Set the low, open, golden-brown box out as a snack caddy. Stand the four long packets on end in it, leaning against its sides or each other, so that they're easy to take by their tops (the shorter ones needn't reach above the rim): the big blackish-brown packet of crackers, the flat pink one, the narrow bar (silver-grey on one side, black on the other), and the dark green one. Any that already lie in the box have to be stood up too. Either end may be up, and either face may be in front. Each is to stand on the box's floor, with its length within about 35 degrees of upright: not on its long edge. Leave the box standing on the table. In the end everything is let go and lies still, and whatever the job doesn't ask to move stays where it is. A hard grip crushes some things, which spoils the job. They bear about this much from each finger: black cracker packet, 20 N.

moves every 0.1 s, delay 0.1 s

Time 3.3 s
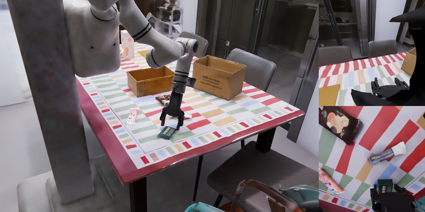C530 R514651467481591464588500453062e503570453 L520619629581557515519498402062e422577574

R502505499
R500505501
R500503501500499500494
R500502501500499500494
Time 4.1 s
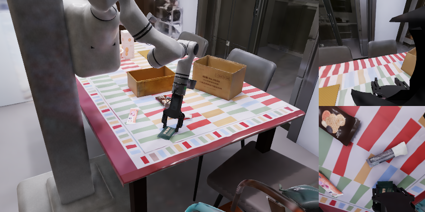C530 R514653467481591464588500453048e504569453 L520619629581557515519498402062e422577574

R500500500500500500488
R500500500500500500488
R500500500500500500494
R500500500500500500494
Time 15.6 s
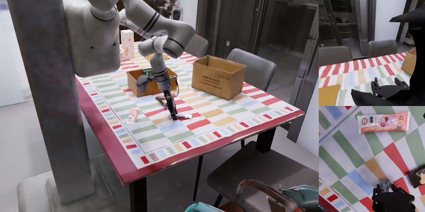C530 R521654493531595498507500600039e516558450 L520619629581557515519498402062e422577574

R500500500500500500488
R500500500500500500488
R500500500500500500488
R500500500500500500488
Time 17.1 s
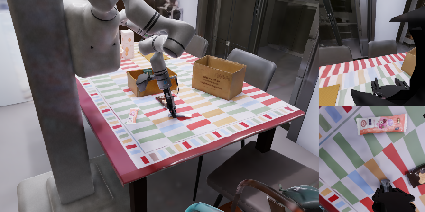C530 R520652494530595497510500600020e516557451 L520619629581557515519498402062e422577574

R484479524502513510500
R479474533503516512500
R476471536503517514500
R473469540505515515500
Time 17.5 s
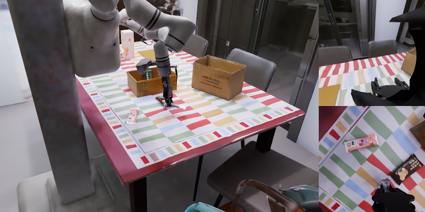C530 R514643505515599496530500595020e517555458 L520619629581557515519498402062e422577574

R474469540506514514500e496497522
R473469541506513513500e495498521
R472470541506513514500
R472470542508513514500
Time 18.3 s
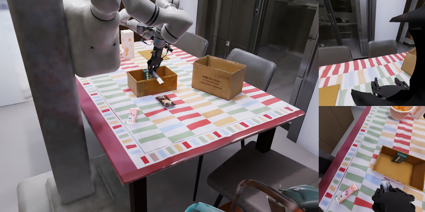C530 R493619540477595521566499575020e514553472 L520619629581557515519498402062e422577574

R472485542514513515500
R474492540516514514500
R476497538518514514500
R478505533518513513500e480529473
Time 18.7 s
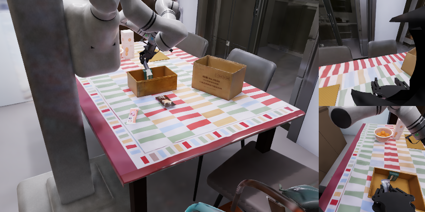C530 R481613559465580549581499559020e507562468 L520619629581557515519498402062e422577574

R481510530517513512500e478527472
R488513522515511510500
R493515517512509508500
R497513510508507505500e490508486
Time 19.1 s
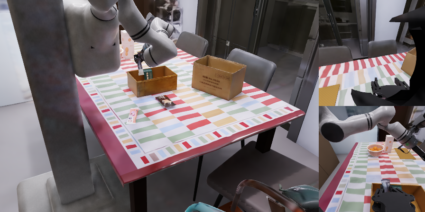C530 R475617568464563568588499548020e500571460 L520619629581557515519498402062e422577574

R497508506505504504500e502500490
R503504502502502501500
R503502500
hold
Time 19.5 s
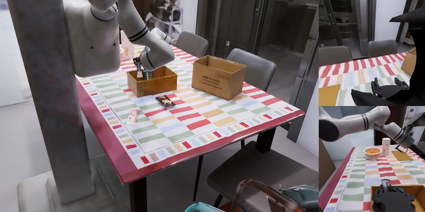C530 R474620571465558574590500543020e498573456 L520619629581557515519498402062e422577574

hold
hold
R500511502
R498522505
R496525506
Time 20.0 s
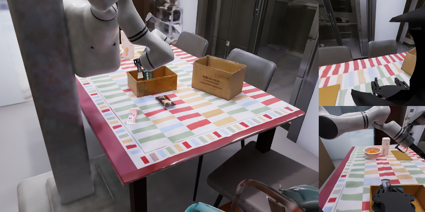C530 R475623571465558574590499543020e497573457 L520619629581557515519498402062e422577574

R495519507501501501500e503497507
R496515506e508495505
R500512505
R501510505
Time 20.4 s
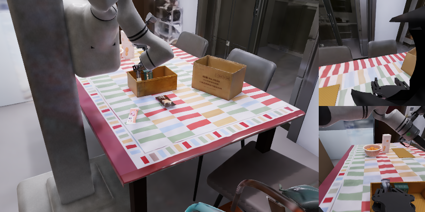C530 R474632573466558574591499542020e497573459 L520619629581557515519498402062e422577574

R497508504
R498505504e507495506
R498503503e510493505
R502503502
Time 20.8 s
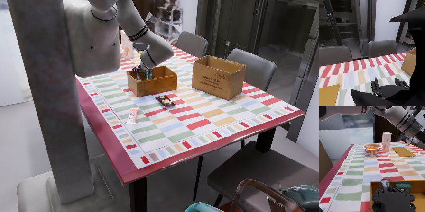C530 R473635575465557574591500542020e497572461 L520619629581557515519498402062e422577574

R501505502
R499505502
R498504503e504496506
R498502502e508494505
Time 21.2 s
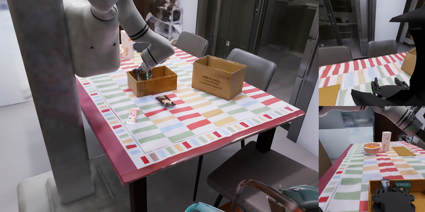C530 R473637575466557574591499542020e498572463 L520619629581557515519498402062e422577574

R501500501500500500514
R501500500500500500510
R501500500500500500506
hold
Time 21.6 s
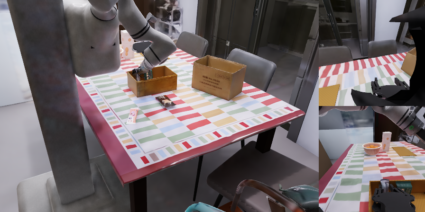C530 R473637576465557574591500542030e500570463 L520619629581557515519498402062e423577573

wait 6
R501497498 L500501493500496506500
R502493495 L499502486500491511500
R504486493 L502503473498489516500
R506481491e522485490 L499507466494485519500e525497489
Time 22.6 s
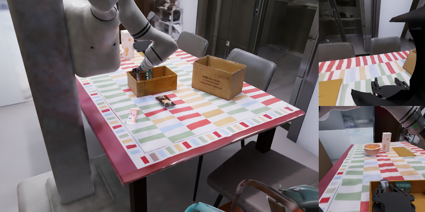C530 R473635574465557574591501542029e502569461 L519620626572566522529499404062e426577571

R513484477e522486476 L501504461493484519500e530492495
R521490463 L498503464493484519500
R528494452 L499501461492483518500
R529492449 L498501459491483517500
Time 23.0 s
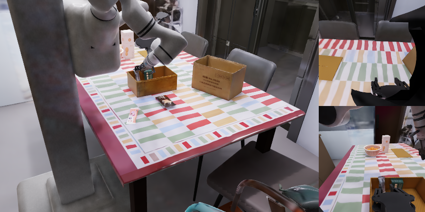C530 R478628564465557575590499543029e509565451 L519623610545585526553498415062e438573569

R531491449 L497499462491482515500
R530493448 L500498456489482514500
R530494448 L501498452488483512500
R530496448e486494460 L501497450488482510500
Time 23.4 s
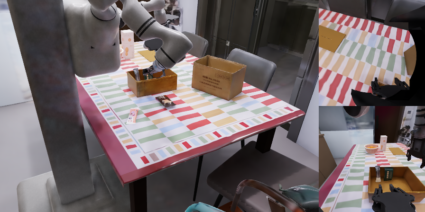C530 R490624544465557575590498543029e509560432 L517624593518596520575500434062e453562570

R529497448e484495464 L501500447487481509500e527471492
R527499447 L501500447487480508500e522471494
R527500446 L501499451487479506500
R526499447 L502501450488479504500
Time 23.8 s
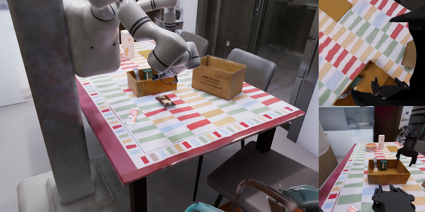C530 R502622523465557575590498543029e505557418 L516625572502600504592500460062e464552565

R524499450 L501506450488479503500
R522499453 L500509449488478502500
R517500464 L500514452490477501500e494512494
R511500474 L499518453490477500500e489519495
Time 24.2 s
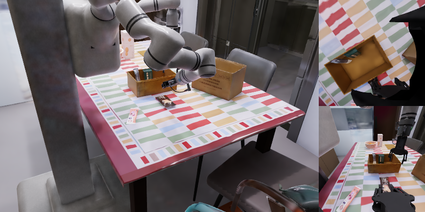C530 R512622502466557574591499542029e502553411 L517628550500599487600500498062e465552559

R507499485e497501498 L498521457491477500500
R505500489e497502499 L497524461493477500500
R500501495 L497520467495481499500
R499501498 L495516474496485499500
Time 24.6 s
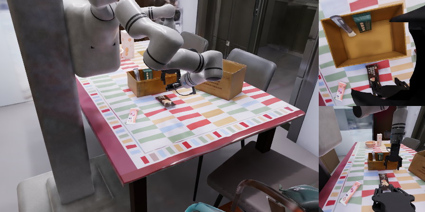C530 R515622498466557575591499542029e502553411 L517635536506598479596500527062e461559558

L498510483498490499500
L498506488499494500500
L500502494
L500500498
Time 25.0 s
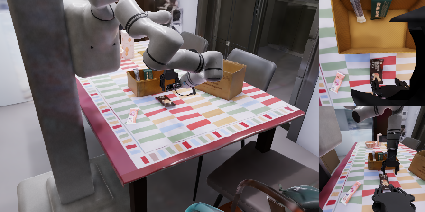C530 R515622498466557575591500542029e502553411 L516639530509597478592500540062e457563559

hold
hold
L489502504494500498500
L479505508488500495500
L475517513489498497500
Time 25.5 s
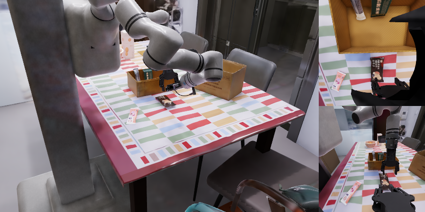C530 R515622498466557574591500542029e502553411 L514638530513595472592499538062e453565561

L481522509492498498500e471514520
L489516504495499498500e481505520
L496513506
L500513504
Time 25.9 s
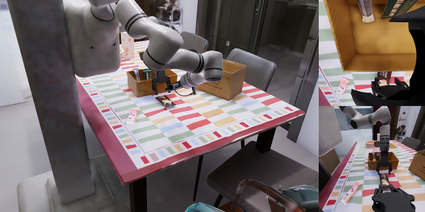C530 R515622498466557574591500542029e502553411 L507646533516592463592500540062e442572568

L498513501
L498511500e500496510
L499508500e501494513
L502505504
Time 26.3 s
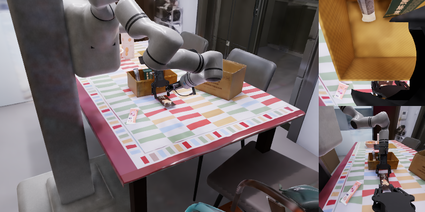C530 R515622498466557574591500542029e502553411 L506650532516591463592500540062e441572570

L501506503
L500508501
L500508500e502495508
L500504499499500500495e502495508
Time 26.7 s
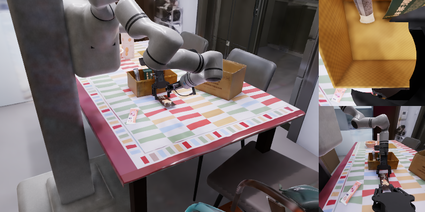C530 R515622498466557574591500542029e502553411 L507653533516592463592500540062e442571571

L502500503500500499495
L501500502500500500491
L500500501500500500491
L501500501500500500491
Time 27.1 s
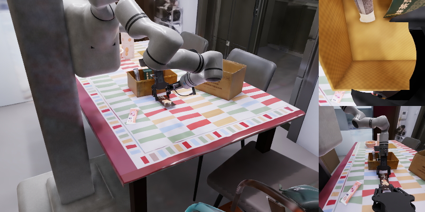C530 R515622498466557574591500542029e502553411 L507654533516591463592500540054e442570573

L501500500500500500491
L500500500500500500491
L500500500500500500491
L500500500500500500495
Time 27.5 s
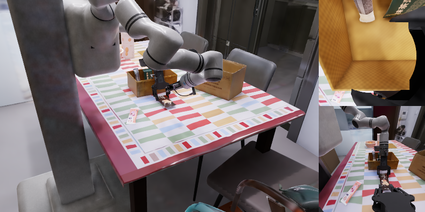C530 R515622498466557574591500542029e502553411 L507654533516591463592500540050e442570573

L500500500500500500495
L500500500500500500495
L500500500500500500506
hold
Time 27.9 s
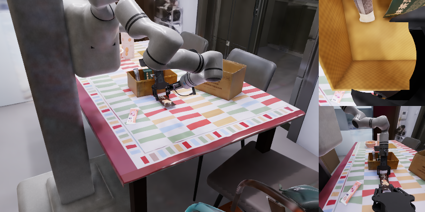C530 R515622498466557574591500542029e502553411 L507654533516591463592500540050e442570573

hold
L500493500500503500500
L499486500500505500500
L499478500501514500500
L497475500502523500500
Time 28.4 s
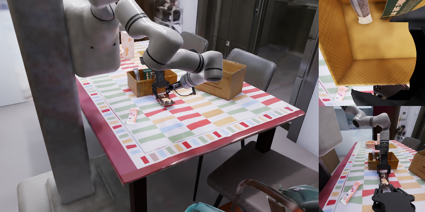C530 R515622498466557574591500542029e502553411 L506650533513591462594500533050e444568574

L498472501503526500500e530470508
L497472502503527501500e530469504
L498473505504527500500
L497473504505527499500
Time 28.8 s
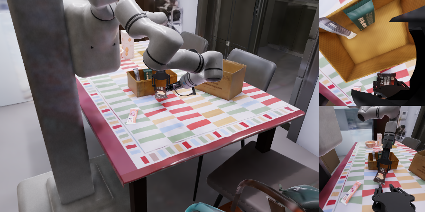C530 R515622498466557574591500542029e502553411 L504640534498593463600500496050e455558576

L495475505506527499500
L495478508507527498500
L495480510507526497500
L494481510507526497500
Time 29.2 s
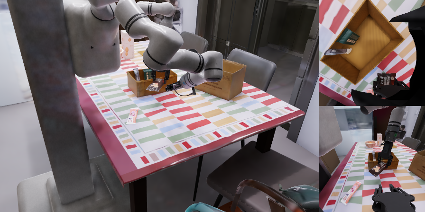C530 R515622498466557574591500542029e502553411 L502629537488596476589500454050e463548573

L494483511507527496500
L495484512507527495500
L495486515507526493500
L495487515506525492500
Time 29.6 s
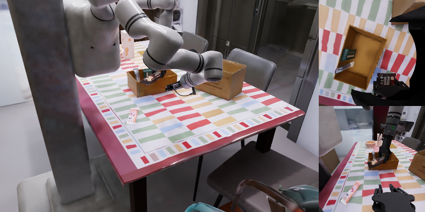C530 R515622498466557574591500542029e502553411 L500624540487598488567500426050e464544574

L493489516506525492500
L493489517506525491500
L493490516505525490500
L493492517504524489500
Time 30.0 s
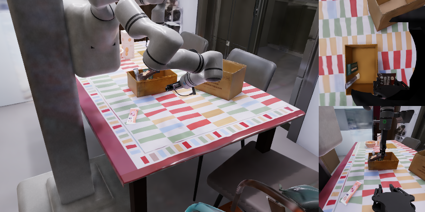C530 R515622498466557574591500542029e502553411 L498619545498600499535499406050e461543581

L493493516503523488500
L493493515502523488500
L493494514501523487500
L493495513500523486500
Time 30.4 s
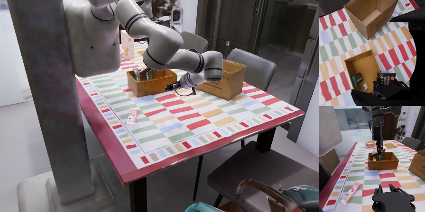C530 R515622498466557574591500542029e502553411 L495615550516599499499499400050e452543592

L491496512498522486500
L491496512497522487500
L490497511496521487500
L491497510494520486500
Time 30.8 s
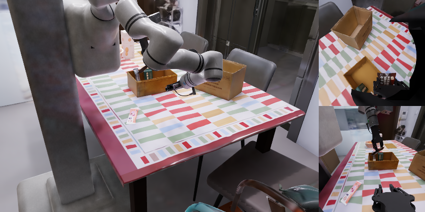C530 R515622498466557574591500542029e502553411 L492613553533593487464500407050e433544604

L490499509493520487500
L489499508491519488500e436494506
L490500506489519489500e448495500
L490502503488518490500
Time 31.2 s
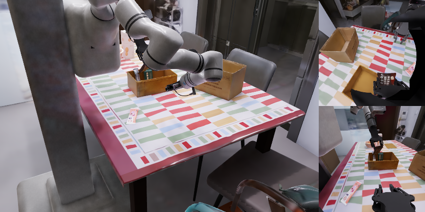C530 R515622498466557574591500542029e502553411 L489612555543583464434502425049e408543609

L492502501486517491500
L493503499485517492500
L495503494485515495500
L497503491487513496500
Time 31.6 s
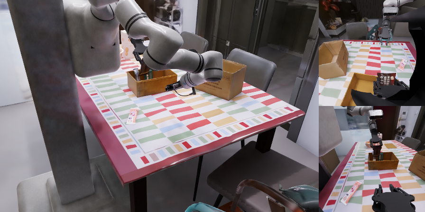C530 R515622498466557574591500542029e502553411 L486614556539567437415501448049e401547606

L501502492490510496500
L501502493492507498500
L501499494496504499500
L501498496
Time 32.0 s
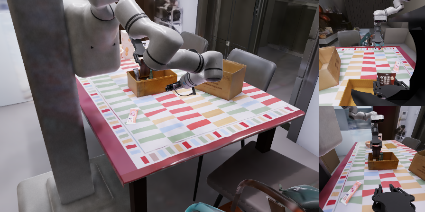C530 R515622498466557574591500542029e502553411 L486615555534560428410500457049e407552604

L500498498
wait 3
L502510496
L503521493
L503526492
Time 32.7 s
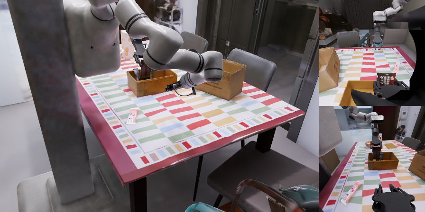C530 R515622498466557574591500542029e502553411 L486617554534559427409500458049e408553603

L503522493499501500500
L502518494
L501514494
L501512495
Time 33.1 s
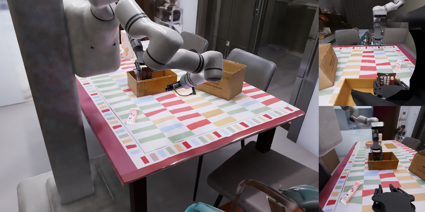C530 R515622498466557574591500542029e502553411 L487625552534558426409500458049e411558600

L501510497
L500509497
L500506498
L500506498
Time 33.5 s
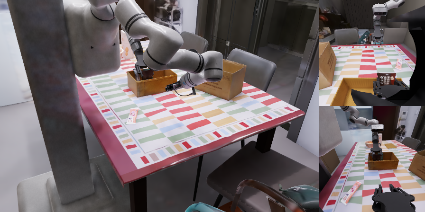C530 R515622498466557574591500542029e502553411 L488629550534558426409500458049e412560599

L501507499
L501509498
L500506498
L499503499501500500514
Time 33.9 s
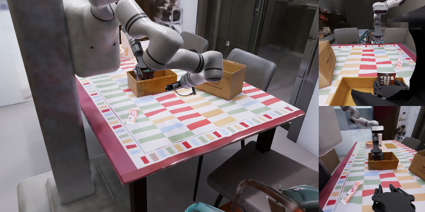C530 R515622498466557574591500542029e502553411 L488631550534558426409500458049e413561598

L499502500501500500513
L498502500500500501509
L498502501
hold
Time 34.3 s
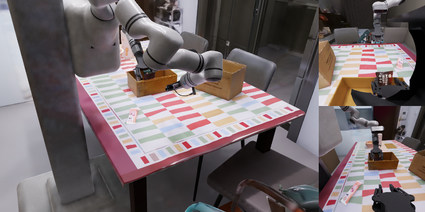C530 R515622498466557574591500542029e502553411 L488631550534559426409500458061e413561598

hold
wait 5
L499496503
L498492505
L498485508
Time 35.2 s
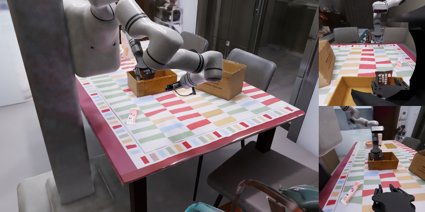C530 R515622498466557574591500542029e502553411 L487631550533559426409499459061e413560598

L497480509
L493474498502503500495
L490470486504506501495
L488480473507512501492
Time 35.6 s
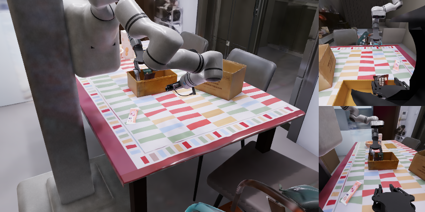C530 R515622498466557574591500542029e502553411 L485621550531560426408499461059e411556602

L488492466511517502495
L492504460511521501500
L497512460511523500500
L497522456510521500500
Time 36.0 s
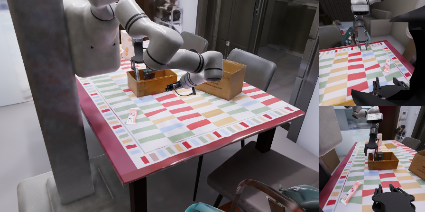C530 R515622498466557574591500542029e502553411 L480620536510570430401499484053e420552603

L499526454508519499500e544515474
L499529457504511499500e527521473
L498529458500505499500
L498523469
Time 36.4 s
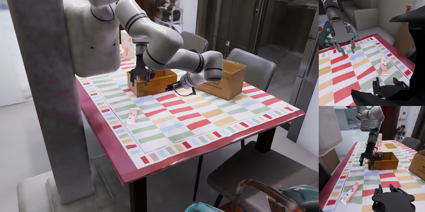C530 R515622498466557574591500542029e502553411 L479633518496577436400499505053e435558595

L499516477
L500510485
L500507490
L501503495
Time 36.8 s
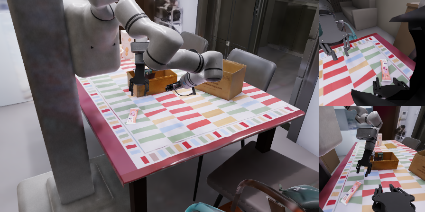C530 R515622498466557574591500542029e502553411 L479638512496577436400500506053e436562590

L500501498
hold
hold
L496508492
L490516486
